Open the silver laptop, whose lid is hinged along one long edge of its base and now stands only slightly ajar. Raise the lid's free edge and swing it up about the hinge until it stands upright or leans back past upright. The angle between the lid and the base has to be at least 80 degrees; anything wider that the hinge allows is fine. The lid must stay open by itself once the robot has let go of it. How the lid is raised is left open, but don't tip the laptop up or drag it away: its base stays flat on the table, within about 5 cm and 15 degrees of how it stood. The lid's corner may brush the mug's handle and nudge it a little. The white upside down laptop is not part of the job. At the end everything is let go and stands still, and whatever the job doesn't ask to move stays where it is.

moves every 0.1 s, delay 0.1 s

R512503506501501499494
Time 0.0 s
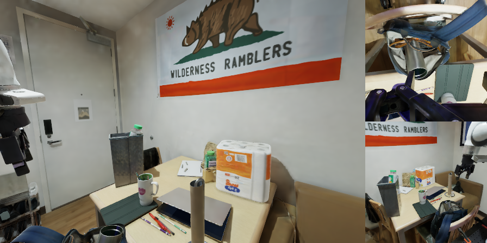C507 R390542340504599516432491573088e309482239

R523506511502502497494
R536510517503502496483
R544515519502502495488
R550517518501501494491
R552518518500499493489
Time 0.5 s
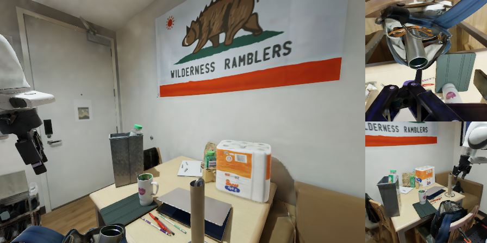C507 R397543346508597521433490574070e312478242

R552518518500497493489
R552517518500496492490
R540511512499497494500
R540510512499496494489
R544510514499495492489
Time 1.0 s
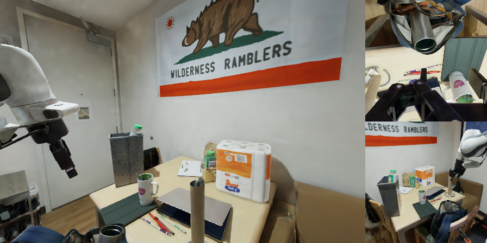C507 R412550352515596523431493572058e320470252

R549512517499495491491
R539510512498496493500
R541512513498496494489
R544513515499496493489
R549515517500495492492
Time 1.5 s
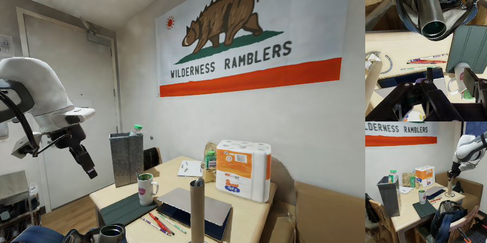C507 R423554358521594525428498569040e328465260

R540512512499496493500
R541514513499497494489
R543515515499497493489
R548517517500497492491
R539514513499497494500
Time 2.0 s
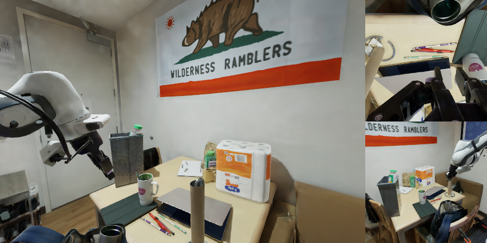C507 R435560364527592528426502567025e337461270

R540517513499497494489
R543517515500497493489
R548519517500497492491
R538515513500497494500
R539518514500497494489
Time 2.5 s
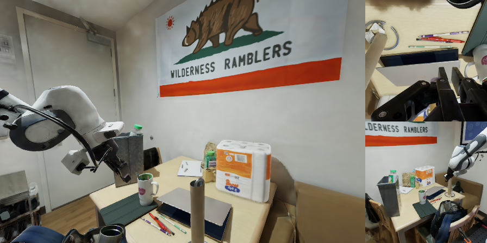C507 R447566369533590530425505566014e348460281

R541519516500497493489
R545522519501497493489
R536517515500497495500
R537520516501497495500
R539520519501497494500
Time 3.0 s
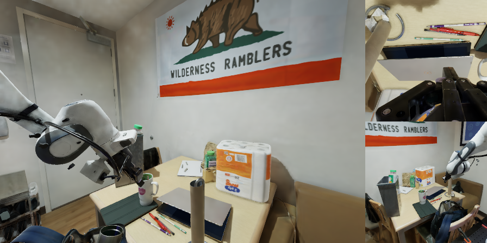C507 R458574373537587531424510564002e358462291

R543523521502497493500
R534518517501498494498
R534520517501498494498
R532519517501498494498
R532518516501498494498
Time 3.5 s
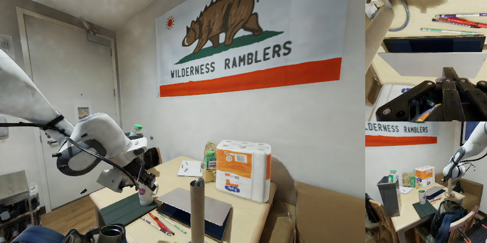C507 R469581378542584533423513562002e368466302

R530517515501498495498
R527514513501498495498
R524511511501498496498
R520508509501499496498
R518506508502499497498
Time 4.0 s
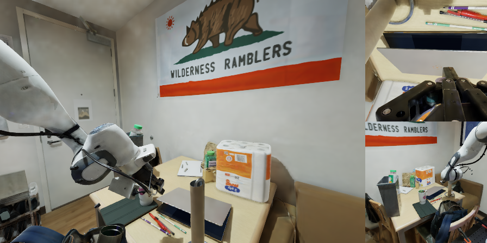C507 R476588382545582534423517561002e376470308

R516505508502499497498
R515504507501499497498
R515504506501499497498
R514504507501499497498
R512502506501499497498
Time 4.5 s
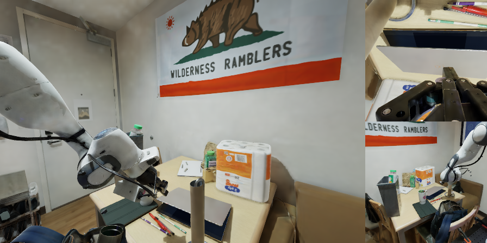C507 R479590383546581535423517561002e379473310

R510500505
R508499504
R507498503
R506497503
R506497502
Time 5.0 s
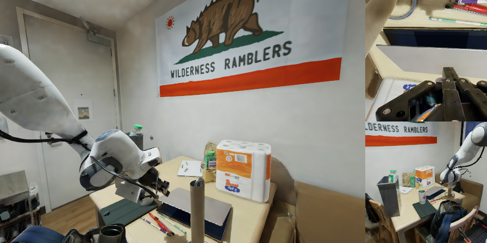C507 R481591384547581536423518561002e381474311

R505498502
R504499501
R502500501
hold
hold
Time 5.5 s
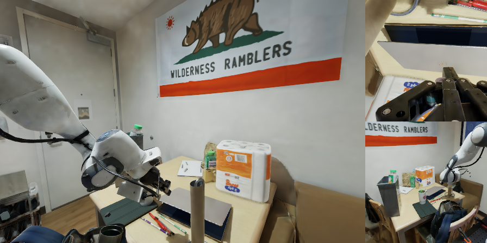C507 R482591385548580536423519560002e382475311

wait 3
R502511500
R504522500
R507536500
R510545501
R511543503
R512544505
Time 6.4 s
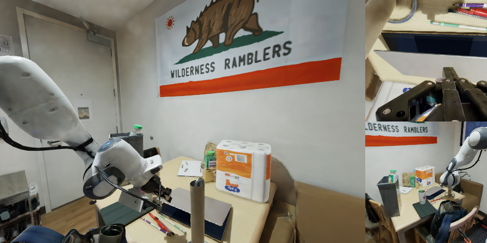C507 R483600384548580536423519561002e387479313

R512544506
R511540507
R513541508
R515543510499498499498
R513532509
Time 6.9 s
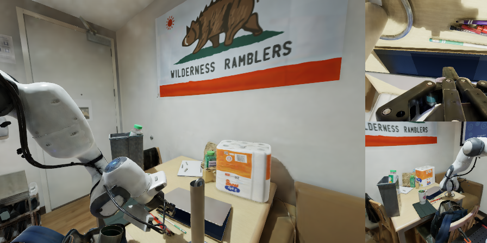C507 R486616385548580535424518562002e396490318

R515529511
R517527512
R519523513
R521521514
R521516514
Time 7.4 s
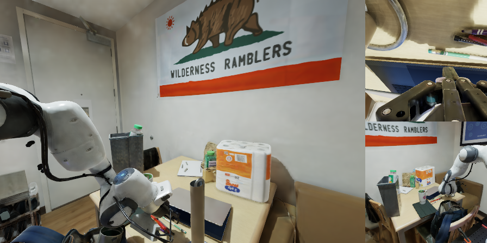C507 R491627388548580535424518562002e402500322

R522512515
R521508514
R519505513498497500498
R517502512498497500498
R516500510497498500498
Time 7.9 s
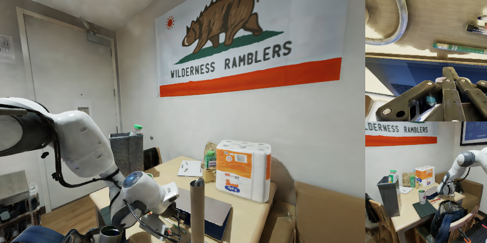C507 R498630393549579537424518562002e405506325

R513496508497498500498
R509493507497498501498
R506488507497498501498
R503485506497498501498
R502479507498498500498
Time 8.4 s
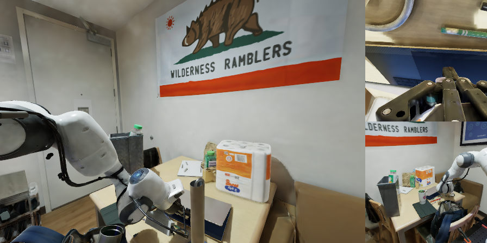C507 R502628395549579537424518562002e405508325

R503470510
R507457517501498497498
R511445523503499496498
R514437530506499494498
R516435535507500493498
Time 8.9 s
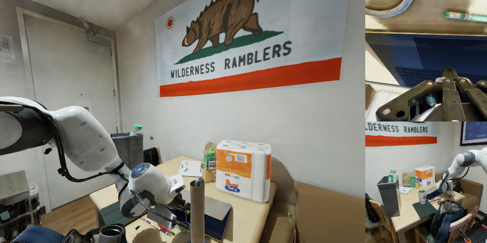C507 R504621398550577538424519562002e404505325

R518438540510501492498
R519442544511501491498
R521447547513502490498
R523452550515502489498
R524460552515502490498
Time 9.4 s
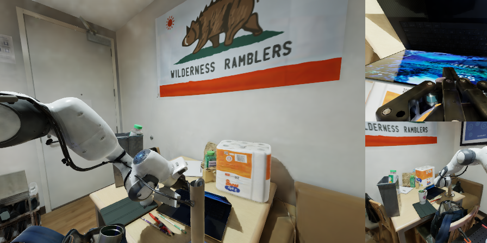C507 R511603409558568546426519565002e402504326

R525466553514501491498
R521474546512501493498
R522478548510500494498
R523481550510500494498
R520484546508500495498
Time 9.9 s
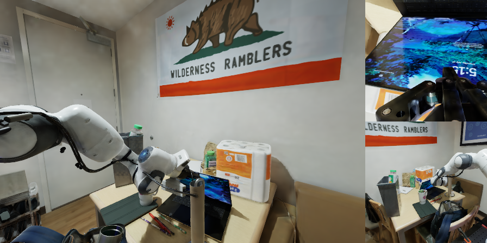C507 R518593422564556553429517568002e404511329

R519488545506500497498
R518492542504499499498
R516494539
R514494536
R510496530
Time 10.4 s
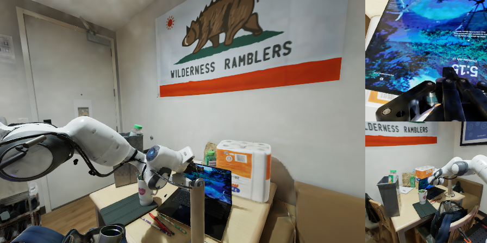C507 R525591433565551556429515569002e405523333

R507496527
R505497524
R504498523
R503498522
R503499521
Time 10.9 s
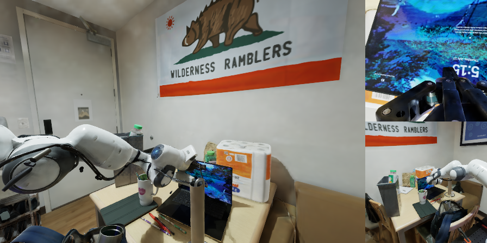C507 R528590438565550557429514569002e405532336

R502499521
R500499518
R498498516
R497498513
R496498512
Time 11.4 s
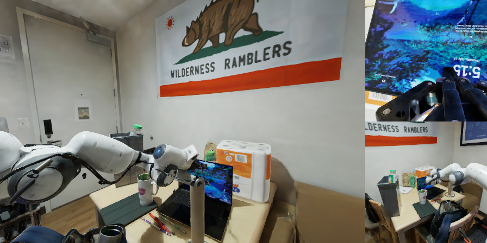C507 R530590441566550557429514569002e405538337

R495498511
R495498510
R495498510
R495498508
R497499505
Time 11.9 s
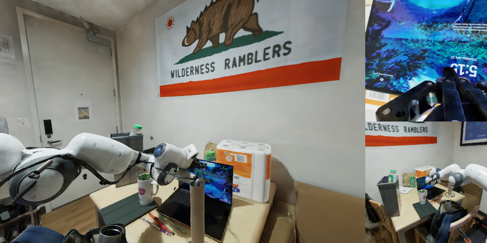C507 R530590443565550557429515569002e405540337

hold
R501501498
R501501497
R501501497
R501501497
R501501497
R501501497
R501501497
R501501497
R501501498
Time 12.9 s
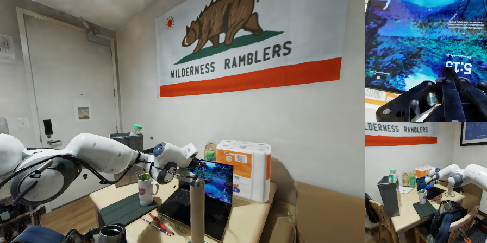C507 R529590444565550557429515569002e404541338

hold
hold
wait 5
R489497492499499501498
R479495483
R469487475497498502540
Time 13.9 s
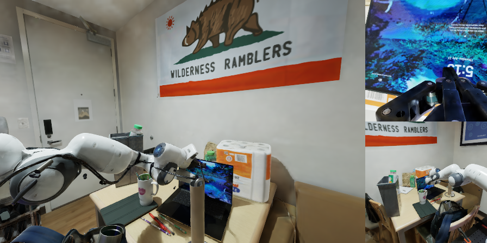C507 R529591443565550557429514569002e404538337

R462480470495498503540
R461477472494497504540
R457469469494497505540
R456462467493497505540
R460460469494498504540
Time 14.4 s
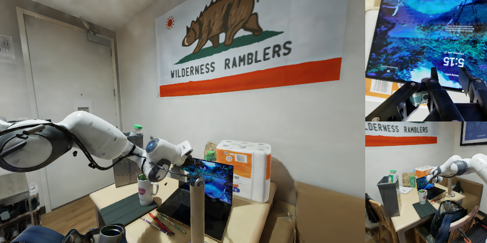C507 R521584436564553556428515568038e402517335

R465459472494498504540
R472473479495498503536
R479487485495498503526
R486497490496499502517
R491502494497499501508
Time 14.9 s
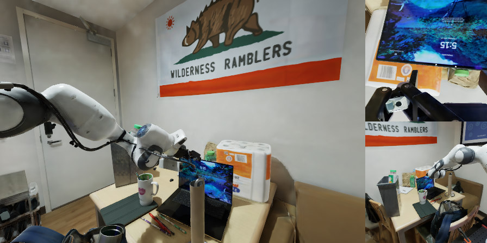C507 R513572429561557554427515567085e397500329

R494501496
R496499497
R497496498
R498496498
R499497499
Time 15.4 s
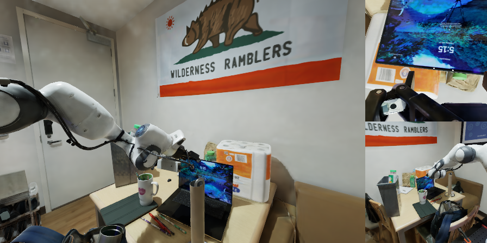C507 R511573428561559554426516566088e396498329

hold
hold
hold
hold
hold
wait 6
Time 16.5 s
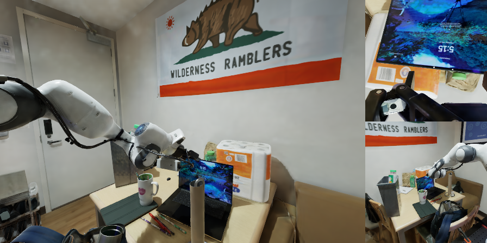C507 R511572428560559553426516566088e395497328

hold
hold
hold
hold
hold
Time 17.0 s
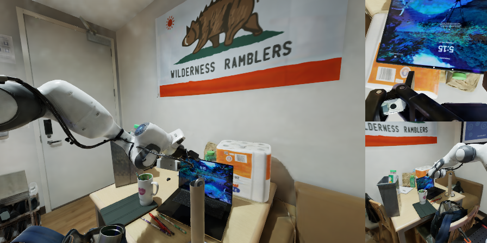C507 R511572428560559553426516566088e395497329

hold
hold
hold
hold
hold
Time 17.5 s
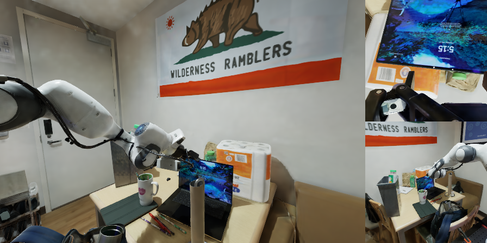C507 R511572428560559553426516566088e395497329

done
